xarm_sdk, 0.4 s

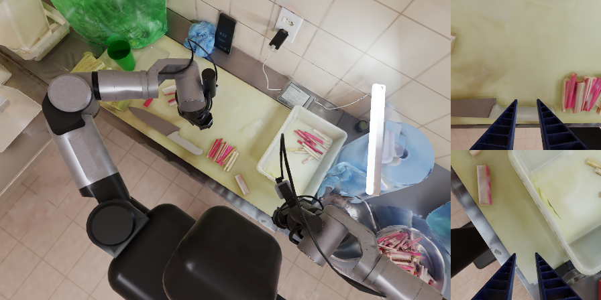R 267 -122 91, 17 29 -94, 86 -51 0, 31. L 343 271 81, 0 -1 -100, 3 -100 1, 31. Camera 134 15 962, 21 14 -97, 55 -83 0
right.set_servo_cartesian([266.6, -122.1, 90.6, -179.7, -19.7, 59.4])
right.set_gripper_position(251)
left.set_servo_cartesian([342.9, 271.5, 81.3, 179.6, -0.1, 1.6])
left.set_gripper_position(255)

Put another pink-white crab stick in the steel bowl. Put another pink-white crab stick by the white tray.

right.set_servo_cartesian([265.3, -62.6, 84.6, -180.0, -20.0, 60.0])
right.set_gripper_position(261)
left.set_servo_cartesian([361.9, 331.3, 77.6, 179.8, -0.1, -10.2])
left.set_gripper_position(259)
